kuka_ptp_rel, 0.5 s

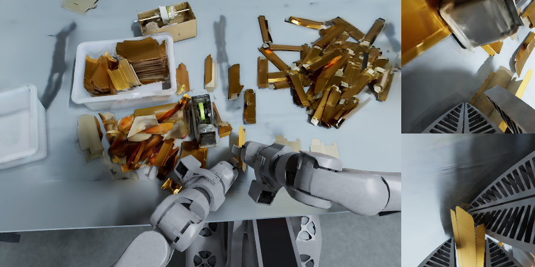R joints -24 -29 -93 -117 -57 -13 73, 485 96 35, 49 23 -84, 9 95 31, 34. L joints 102 59 18 -132 -132 -7 40, 455 115 12, 58 -41 -70, 54 -44 71, 0. Camera 204 199 748, 42 2 -91, 3 -100 -1

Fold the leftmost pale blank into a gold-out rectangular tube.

R: PTP_REL {A1 0.64, A2 -3.47, A3 -1.68, A4 -2.59, A5 0.44, A6 -2.38, A7 -5.48}
R: GRIP(34.1)
